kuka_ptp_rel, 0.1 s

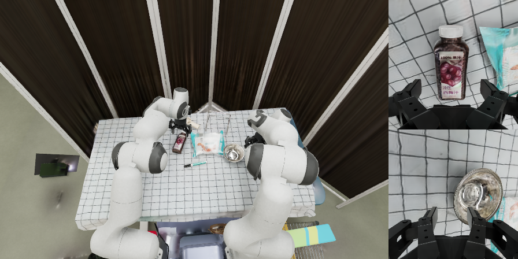R joints -13 21 -6 -120 29 128 93, 537 -359 101, -2 37 -93, -5 93 37, 45. L joints -10 46 -9 -77 7 107 -45, 645 70 94, -25 9 -96, -34 -94 0, 85. Camera -112 -28 1234, 57 0 -82, -2 -100 -2

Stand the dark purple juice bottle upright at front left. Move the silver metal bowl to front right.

R: PTP_REL {A1 0.13, A2 0.21, A3 0.07, A4 0.03, A5 0.09, A6 0.17, A7 0.06}
R: GRIP(45.0)
L: PTP_REL {A1 -0.01, A2 -0.10, A3 0.04, A4 -0.40, A5 -0.07, A6 0.33, A7 -0.06}
